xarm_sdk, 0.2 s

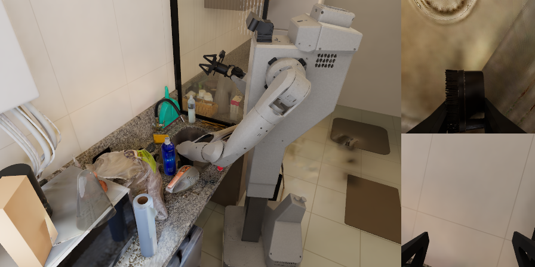R 375 -319 769, 94 -8 33, -16 -96 22, 89. L 460 -105 75, -10 -9 -99, -99 -11 11, 35. Camera 261 1120 1244, 7 -82 -56, -100 -9 0
right.set_servo_cartesian([374.9, -319.1, 769.4, 33.6, -66.3, 139.2])
right.set_gripper_position(838)
left.set_servo_cartesian([460.0, -105.3, 74.8, 173.9, -4.2, -83.1])
left.set_gripper_position(328)

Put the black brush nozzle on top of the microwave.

right.set_servo_cartesian([374.8, -319.1, 769.5, 33.6, -66.2, 139.2])
right.set_gripper_position(846)
left.set_servo_cartesian([453.3, -97.3, 94.4, 175.3, -5.3, -85.6])
left.set_gripper_position(0)
